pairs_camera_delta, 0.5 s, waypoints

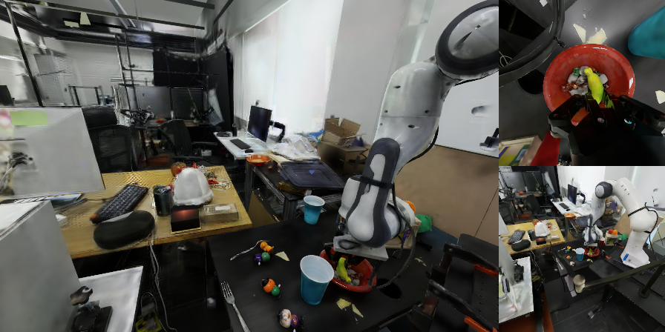R 317 354 693, -3 94 35, -97 -12 22, 26. Camera 602, 4 -93 -36

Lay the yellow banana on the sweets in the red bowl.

position x=+1 y=-2 z=+0 rotation rx=+0.2 ry=-0.1 rz=+0.3 grip=+12
